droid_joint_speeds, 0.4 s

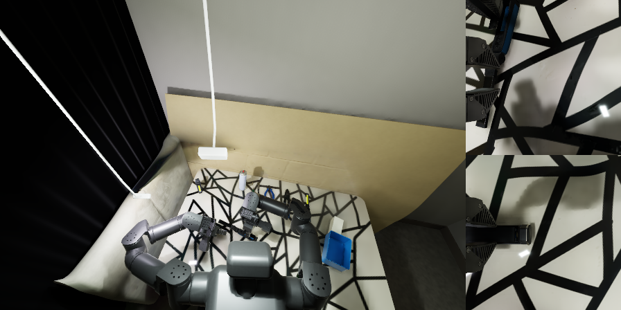R joints -75 -18 88 -80 49 -89 60, 336 -52 63, -3 -5 -100, -90 43 0, 21. L joints -62 65 -78 -125 -52 -40 -48, 333 120 93, 23 -40 -89, 38 88 -30, 28. Camera -68 44 1286, 66 2 -75, 3 -100 0

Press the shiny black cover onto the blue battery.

[0.08, 0.02, -0.05, 0.03, 0.15, -0.02, -0.07, 0.87, 0.00, 0.00, 0.00, 0.00, 0.00, 0.00, 0.00, 0.74]
